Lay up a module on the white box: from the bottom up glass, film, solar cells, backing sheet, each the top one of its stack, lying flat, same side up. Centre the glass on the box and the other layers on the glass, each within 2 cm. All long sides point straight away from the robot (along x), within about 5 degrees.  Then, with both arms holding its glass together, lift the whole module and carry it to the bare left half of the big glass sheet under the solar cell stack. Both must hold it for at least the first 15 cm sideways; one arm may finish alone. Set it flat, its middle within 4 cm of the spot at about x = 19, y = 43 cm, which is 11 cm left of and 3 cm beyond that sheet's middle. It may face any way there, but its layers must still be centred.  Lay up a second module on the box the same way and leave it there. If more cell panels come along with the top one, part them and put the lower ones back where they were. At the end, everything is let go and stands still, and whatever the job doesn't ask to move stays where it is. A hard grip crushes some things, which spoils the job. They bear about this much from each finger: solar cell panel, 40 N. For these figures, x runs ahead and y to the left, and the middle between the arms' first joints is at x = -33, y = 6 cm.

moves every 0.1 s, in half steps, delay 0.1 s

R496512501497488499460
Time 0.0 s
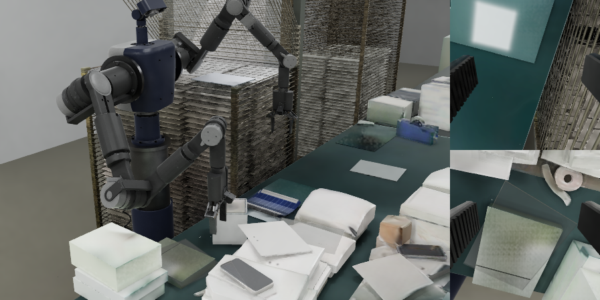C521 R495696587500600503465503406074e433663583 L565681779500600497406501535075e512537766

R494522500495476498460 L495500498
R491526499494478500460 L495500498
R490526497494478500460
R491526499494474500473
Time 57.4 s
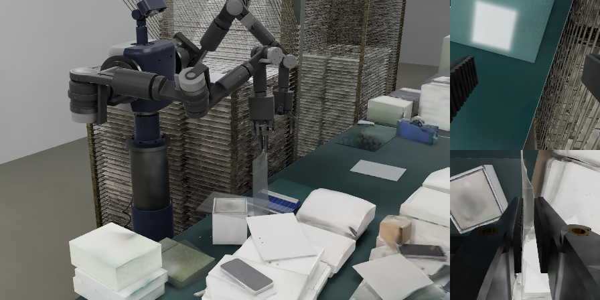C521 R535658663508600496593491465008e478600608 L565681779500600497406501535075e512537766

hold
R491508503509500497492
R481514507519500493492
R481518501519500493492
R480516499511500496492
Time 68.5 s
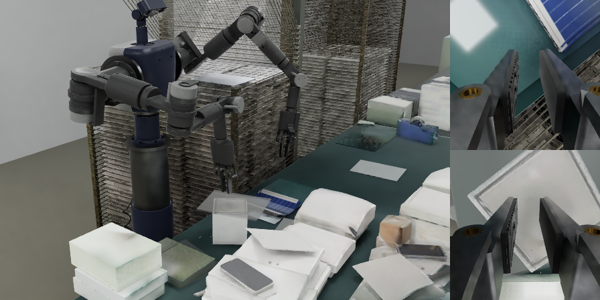C521 R502699667509599506580496440018e467608585 L565699755487598485406483472017e523555762

R524496478499510503500 L500510487499490503500
R523496481501510502500 L500510489499490503500
R523496481500512500500 L500510489500492504500e510506511
R523496481500512500500 L498510490500492504500e510506511
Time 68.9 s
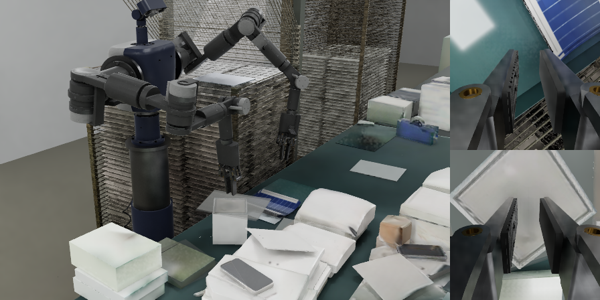C521 R507699662508600504575497434018e467607584 L565701753486598484408481465017e525557762

R517498487501508502500 L498508490499494503500
R519498487501508502500 L499508492501494502500
R522496483500510500500 L500510489499492503500
R523496481500510500500 L502510489499490503500e510508509
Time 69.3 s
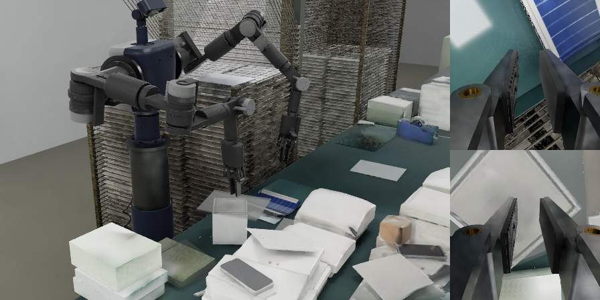C521 R510699659507600504570497429018e467606583 L565703751485597482411479460017e526559763

R523496481499510503500 L502510489499490503500
R525496480499510503500 L500510489497492503500
R525496482500510500500e499506498 L500510489499492503500
R523496481500512500500e497506497 L502512489500490504500
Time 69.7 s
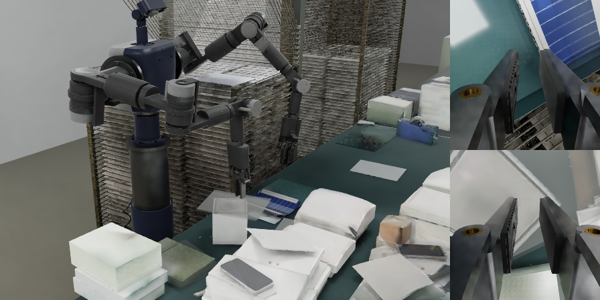C521 R515698654506600502565498424018e467606583 L565705748484597480414477454017e528560764

R515498488501508502500 L502508493499494503500
R517498487500508500500 L502510493499494503500
R522496483500510500500 L503510490500492504500
R523496483501510502500 L503512490500492504500
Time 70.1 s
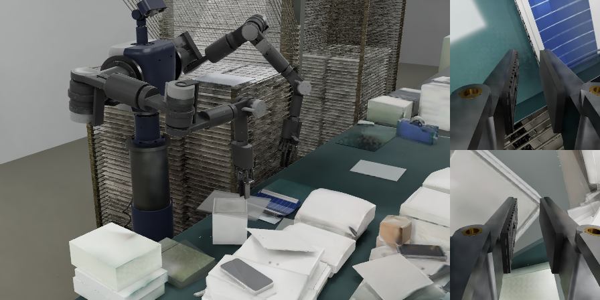C521 R518697651505600502560498420018e467607583 L565706746483596479418474450017e529563764

R525496482500510500500 L505514490497492503500e514514514
R525496482500512500500 L504514488497492503500e514514516
R523496481501512502500 L502512489498492505500
R525496480500510500500 L502512489498492505500
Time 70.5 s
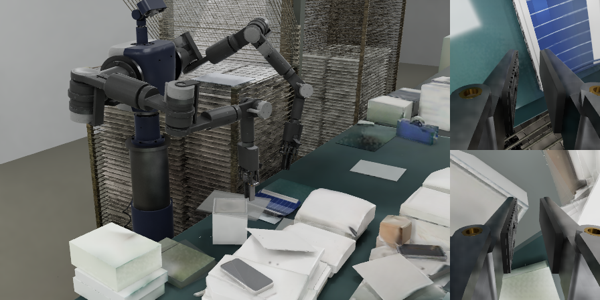C521 R523697647504600502553499415018e467607583 L566709744482595476422471445017e531566765

R519496487500508500500 L502510493499494503500
R519496487500508500500 L504512494500494504500
R522496485500510500500 L505512492500492504500
R525494482500510500500 L507516489498492505500
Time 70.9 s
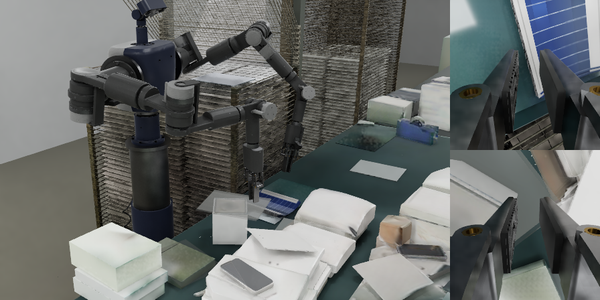C521 R526697643503600501548500412018e467607584 L567711742480595474426468441017e533569766

R525494482500510500500 L507516489498492505500
R525494482498510501500e506504511 L507516491498492505500
R525496482499510503500e506506511 L505514492498492505500
R525496487501512502500 L507516489498492507500
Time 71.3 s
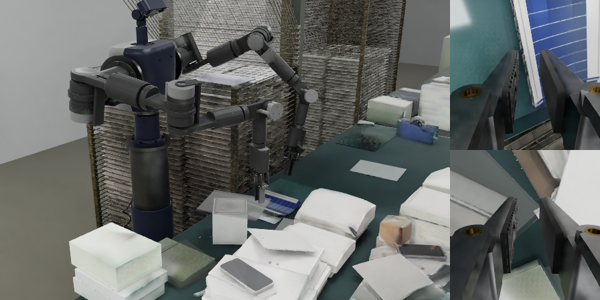C521 R531696639502600500541499409018e468607585 L568714739478593471431465437017e535574767

R517498489500508500500 L504512492500494504500
R519496489500508500500 L504514494499496503500
R523496483500510500500 L507514491498494505500
R525494482500510500500 L509516490498492507500
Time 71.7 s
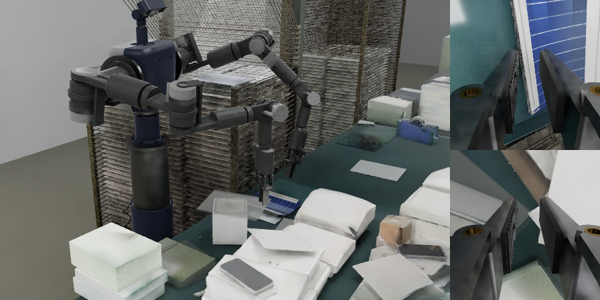C521 R534696636500600500535500406018e469607587 L570716737476592469435462435017e536578768

R525494482500510500500 L507516491498492507500
R525494482500510500500 L507518491498494505500
R525494482500510500500 L509518490498494505500
R525494482500510500500 L507516491498492505500
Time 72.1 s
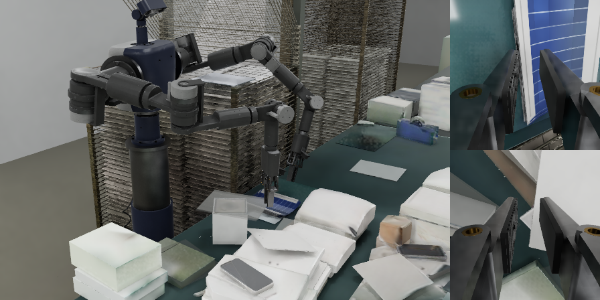C521 R539695632499600500528501404018e470607589 L571719735474591467440458432017e538584769

R521494488500508500500 L505514496500494504500
R511496496 L503516497
R506496500 L502520495499498503500
R506496500 L500520496
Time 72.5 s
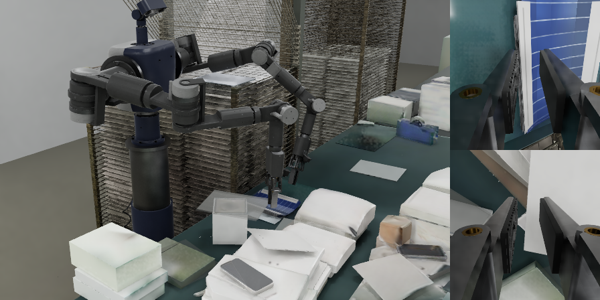C521 R541695630498600501524501403018e471606591 L573722734473590465444456430017e539589770

R506496500 L499518498
R506496500 L499516498
L500516496501498502500
L501512497
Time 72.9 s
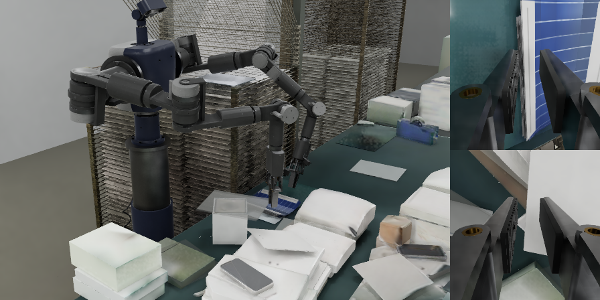C521 R542695630498600501524501403018e471606591 L572725733472589465444455430017e540593770

L499512498
L497512499
L498510501
L500508500
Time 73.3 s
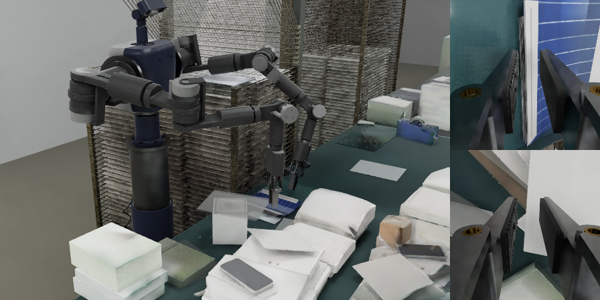C521 R542694630499600501524501403018e471606591 L572728733472589465445455430017e540596770

L499508498
L497508499
L500506500
L500506500
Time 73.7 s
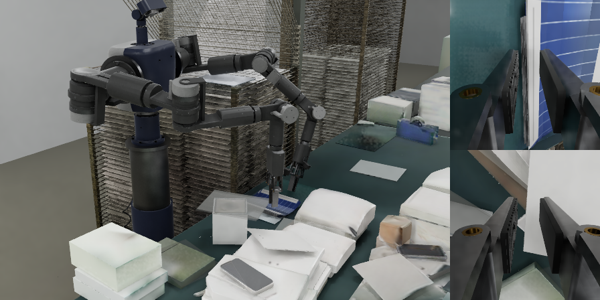C521 R542694630499600501524501403018e471606591 L572729733472589465445455429017e540597770

L499506498
L499506498
L500506500
L498506501
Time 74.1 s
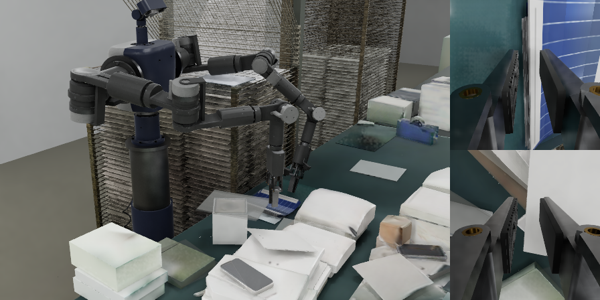C521 R542694630499600501524501403018e471606591 L572731732472589465445455430017e540599770

L498504501
L499504498
L499506498
L500506500
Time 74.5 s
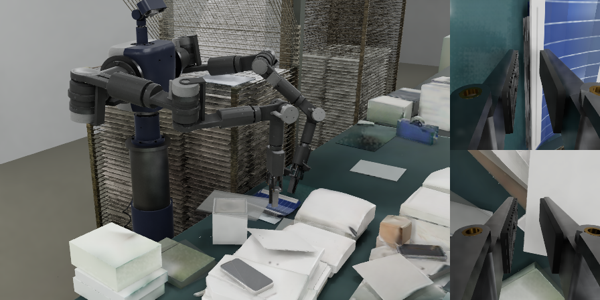C521 R542694630499600501524501403018e471606591 L572732732472589465445455429017e540599770

L500504500
L500504500
hold
hold
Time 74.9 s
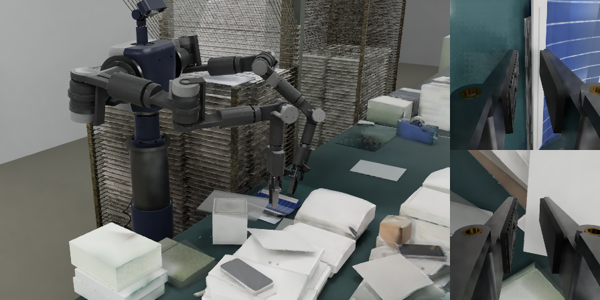C521 R542694630499600501524501403018e471606591 L572732732472589465445455430017e540600770

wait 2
L492502503
L487506505
L485506506
L491502503
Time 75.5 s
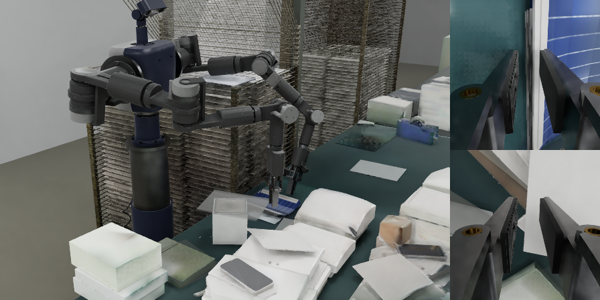C521 R542694630499600501524501403018e471606591 L571733733472589465446455429017e540600770

L491502503498498501500
L491504503
L491504503
L491502503
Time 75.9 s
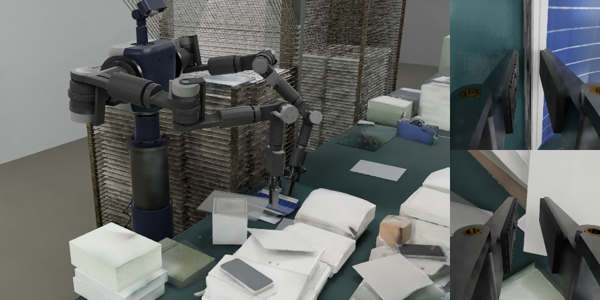C521 R542694630499600501524501403018e471606591 L568734734472589464446454429017e540598771

L492502503
L494502502
L496502501
L496502501
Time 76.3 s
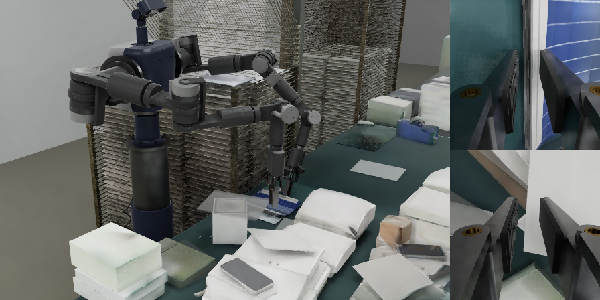C521 R542694630499600501524501403018e471606591 L567735734472589464446454429017e540598771

L496502501
L496502501
L496502501
L496502500
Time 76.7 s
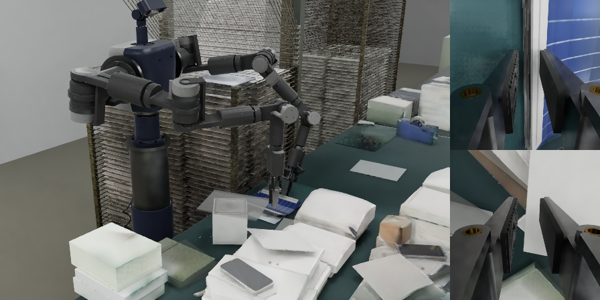C521 R542694630499600501524501403018e471606591 L566735735472589464446454429017e540598771

L496502500
L496502501
L496502501
hold
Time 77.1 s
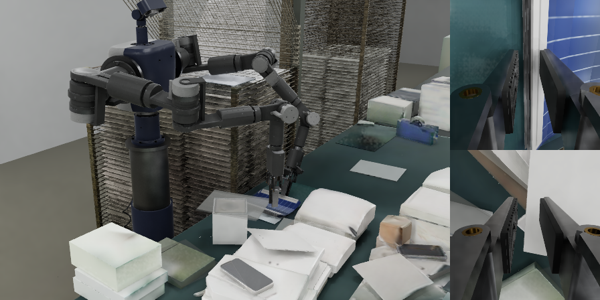C521 R542694630499600501524501403018e471606591 L565736735472589464446454429017e540597771

L497502499
L499504498
L499504498
L497506499
L497504499
hold
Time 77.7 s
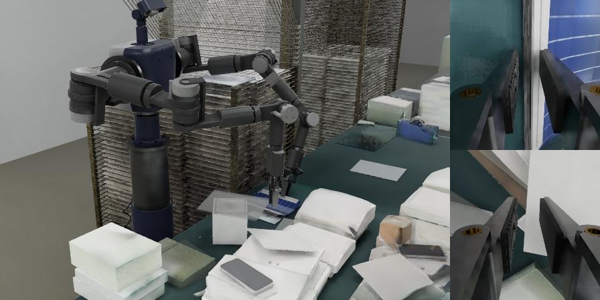C521 R542694630499600501524501403018e471606591 L565737735472589464447454429017e540598771

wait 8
L500500500500500500495
L500500500500500500495
L500500500500500500492
L500500500500500500494
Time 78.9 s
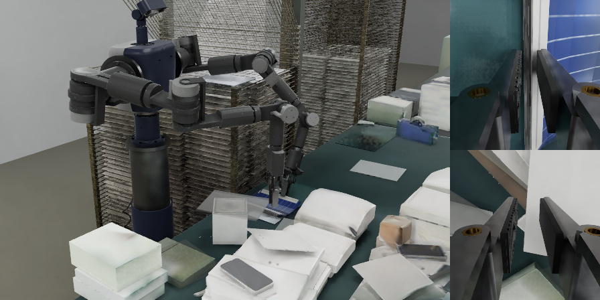C521 R542694630499600501524501403018e471606591 L565737735472589464447454429012e540598771

L500500500500500500495
hold
hold
hold
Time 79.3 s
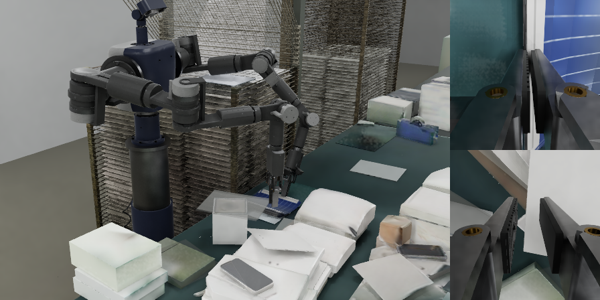C521 R542694630499600501524501403018e471606591 L565737735472589464447454429003e540598771

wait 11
L503498501
L503498503
L503498503
L503498503
L503496503
L503498503
L503498503
L503498503
L503498503
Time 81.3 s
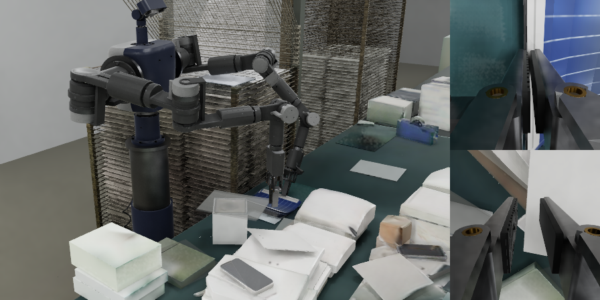C521 R542694630499600501524501403018e471606591 L565736735472589463447454429002e540598771

L503498503
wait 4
L500500500500500500513
L500500500500500500513
L500500500500500500510
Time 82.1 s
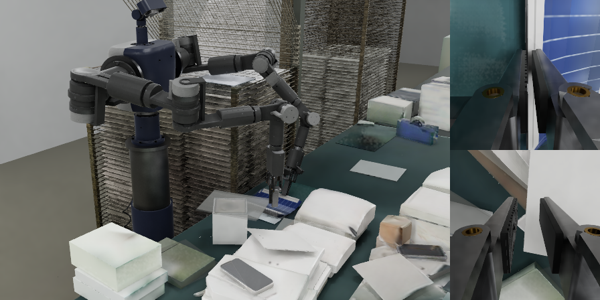C521 R542694630499600501524501403018e471606591 L566736735472589463447454429008e540598771

hold
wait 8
L500502500
L499504498
L497504499
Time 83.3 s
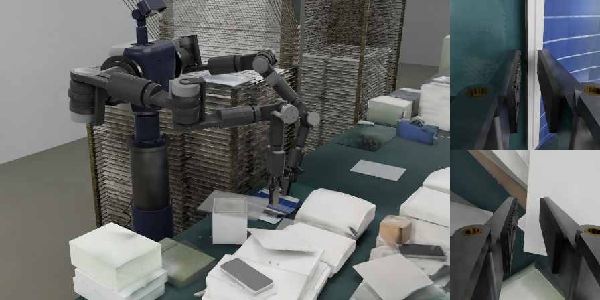C521 R542694630499600501524501403018e471606591 L566736735472589463447454429013e540598771

L497504499
L497504499
L497504499
L499504498
L499504498500500500495
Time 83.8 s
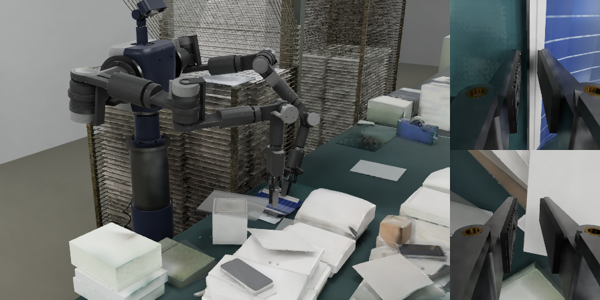C521 R542694630499600501524501403018e471606591 L566737735472589463447454429013e540598771

L499502498500500500495
L500500500500500500494
L500500500500500500495
L500500500500500500495
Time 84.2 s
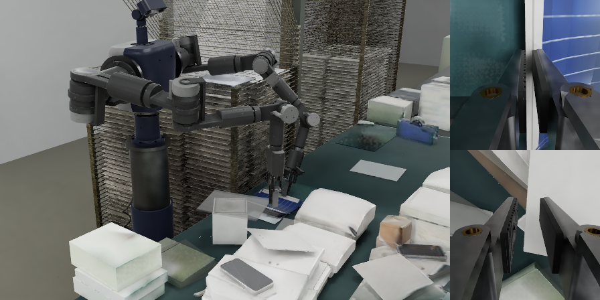C521 R542694630499600501524501403018e471606591 L566737735472589463447454429005e540599771

hold
hold
hold
L500500500500500500505
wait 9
L500494500
L500488500
L500474500
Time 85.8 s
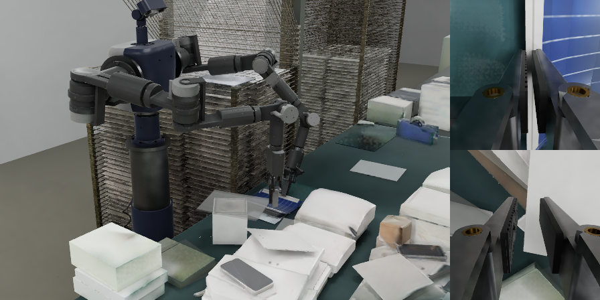C521 R542694630499600501524501403018e471606591 L565737735472589463447454429004e540598771

L500466500
L503458497
L501456497
L502472499
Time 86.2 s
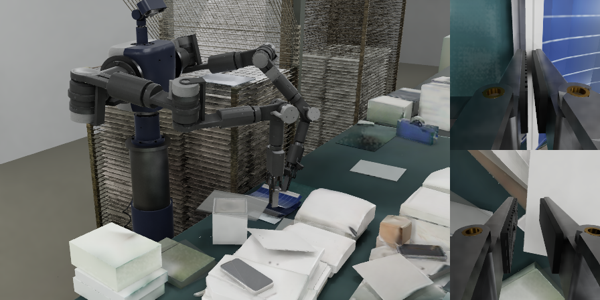C521 R542694630499600501524501403018e471606591 L565730735472589463447454429004e540592771

L502490499
hold
hold
L479466478500494500500
L455430455500488500500
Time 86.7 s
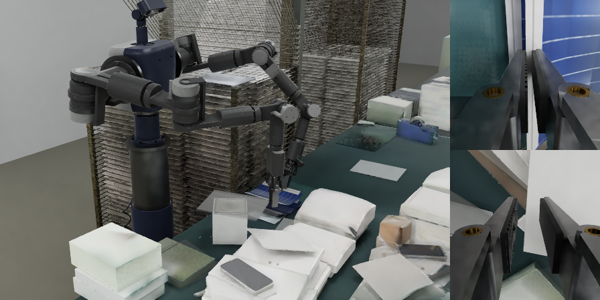C521 R542694630499600501524501403018e471606591 L565727735472589463447454429004e539587770

L446410441499488498500
L444410442499488498500
L442420434500488500500
L439430429501490497500
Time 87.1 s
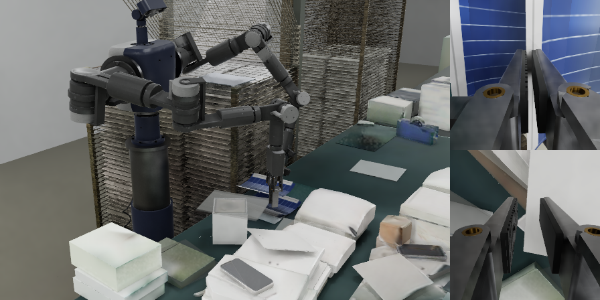C521 R542694630499600501524501403018e471606591 L553711723476589460455454424004e531568764

L457458448e467448491
L476480469500498500500e491474510
L482488475
L483490478
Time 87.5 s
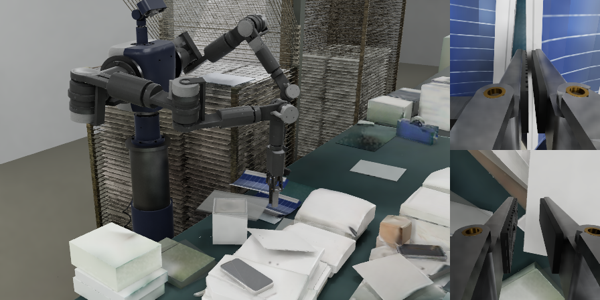C521 R542694630499600501524501403018e471606591 L546703714478589460458454422004e524559761

L483492478500498500500
L483492477e496486508
L483492477500498500500e500486513
L482490475
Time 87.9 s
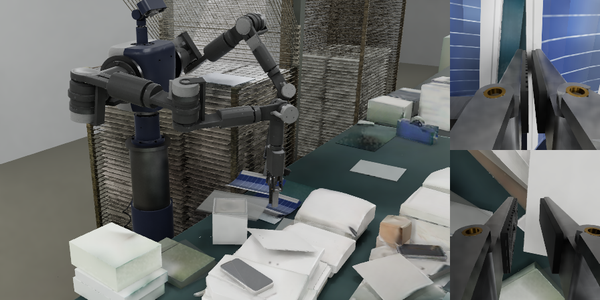C521 R542694630499600501524501403018e471606591 L542702709479589460459454421004e522557760

L483492477500498500500
L483496478499496498500
L481498477e500492506
L481496477e503494509
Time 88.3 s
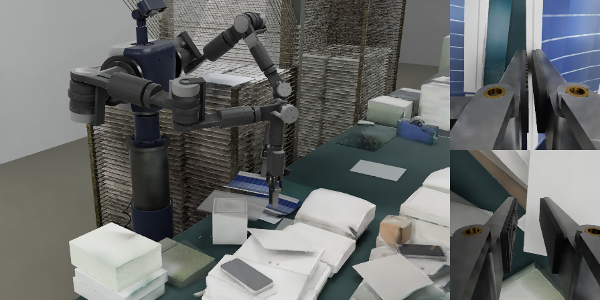C521 R542694630499600501524501403018e471606591 L539701704480589459461454420004e521555760

L482494475500498500500
L483496477
L481498477500498500500e497498499
L483498477e502498506
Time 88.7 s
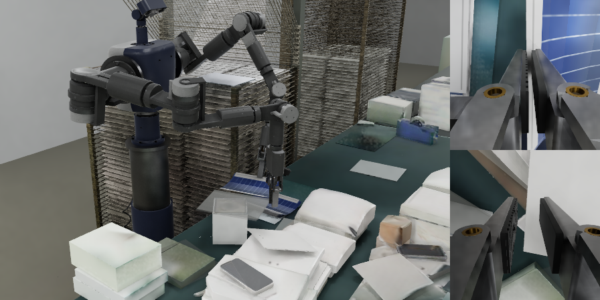C521 R542694630499600501524501403018e471606591 L535700700481589459462455420003e519554759

L480496475
L481498477500498500500
L483498477
L483498477500498500500e500500500
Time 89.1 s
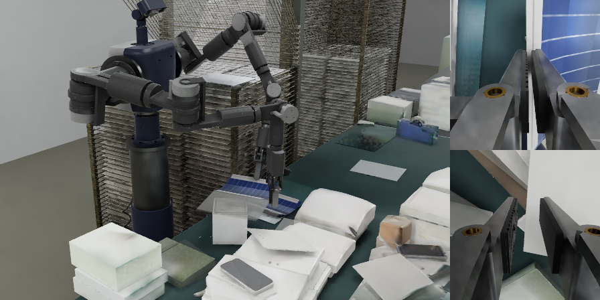C521 R542694630499600501524501403018e471606591 L532699695481589458463454419003e519554759

L481500477e503500503
L478498476499498503500
L481498477
L483500477500498500500
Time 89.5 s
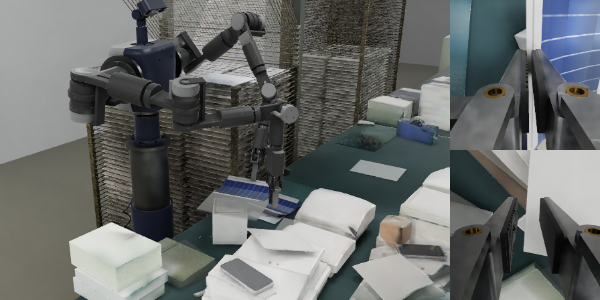C521 R542694630499600501524501403018e471606591 L528699690482589458465454418003e517554758

L481500477
L481498477500498500500e497500499
L483498478e501500502
L481498477498498501500
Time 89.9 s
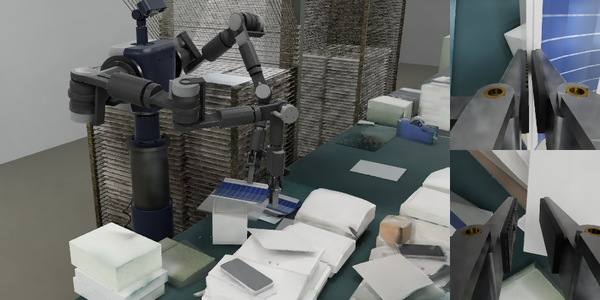C521 R542694630499600501524501403018e471606591 L524699685483589458466454418003e515554755

L485500482
L486500484
L488500485502498499500
L489500487
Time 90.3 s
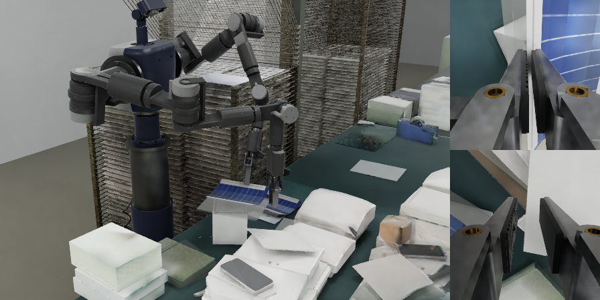C521 R542694630499600501524501403018e471606591 L521699682483589457468454417003e514554754

L490500489e503500503
L492500490500498500500e509502507
L490498489
L492498490
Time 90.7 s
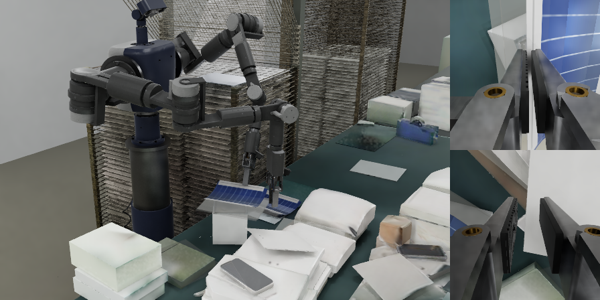C521 R542694630499600501524501403018e471606591 L520699679484589457468455417003e513554753

L496500495
L499504496
L499506496
L497508499
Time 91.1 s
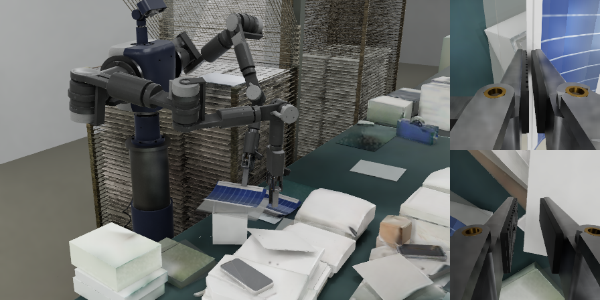C521 R542694630499600501524501403018e471606591 L519699678484589457468454417003e513554753

L497508499
L499506498
L499504498
L497504499
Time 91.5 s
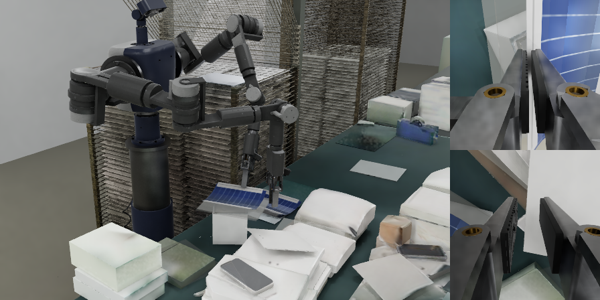C521 R542694630499600501524501403018e471606591 L519700678484589457469454417003e513555752

L497504499
L499506498
L499506498
L497504499
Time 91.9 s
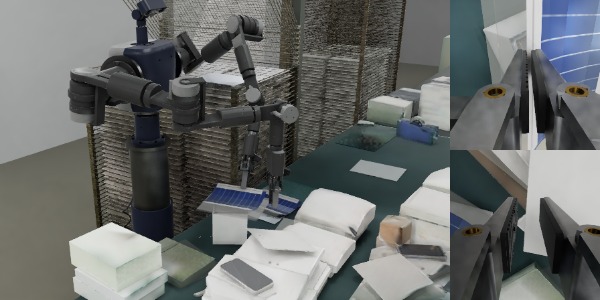C521 R542694630499600501524501403018e471606591 L518701678484589457469454417003e513556752

L497504499
L499504498
L499506498
L499506498500498500500
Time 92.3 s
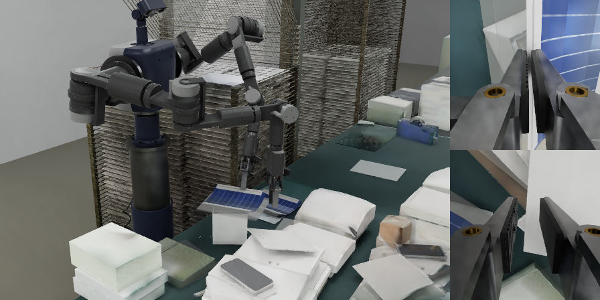C521 R542694630499600501524501403018e471606591 L518702677484589457469454417003e513557752

L497504499
hold
hold
hold
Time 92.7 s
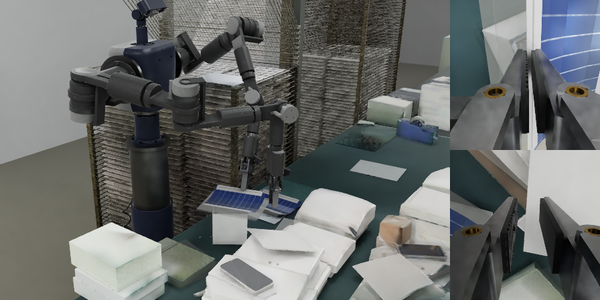C521 R542694630499600501524501403018e471606591 L518703677484589457469454417003e513557751

hold
L499502498
L499504498498498501500
L498506501
L496506501500498500500
L497504499
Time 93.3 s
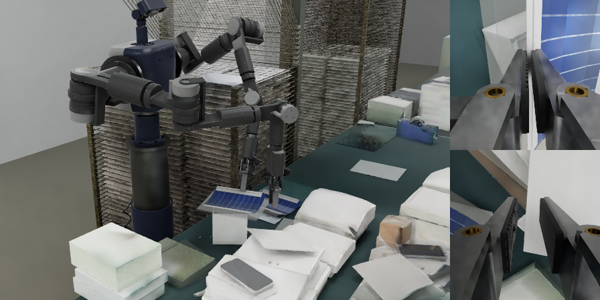C521 R542694630499600501524501403018e471606591 L518704677485589456470454416003e514558751

L497504499500498500500
L497504499
L498504501500498500500
L500504500
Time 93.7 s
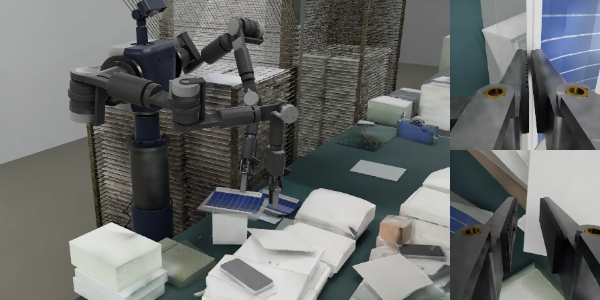C521 R542694630499600501524501403018e471606591 L518704677486589456471454416003e514558751

L500506500
L500506500
L498506501
L500506500
